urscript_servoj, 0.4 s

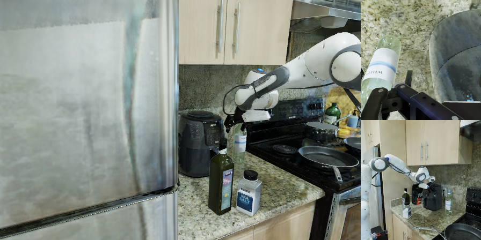R joints 0 11 -3 -110 2 146 -4, 706 -35 245, 41 -1 -91, 3 100 0, 88. Camera -171 641 575, 89 -37 -24, -39 -92 0
servoj([-0.0035, 0.1915, -0.0529, -1.9150, 0.0378, 2.5549, -0.0757])
rq_move(0)

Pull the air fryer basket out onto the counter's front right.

servoj([0.0493, 0.1352, -0.0304, -1.9671, -0.0107, 2.4606, -0.0075])
rq_move(1)
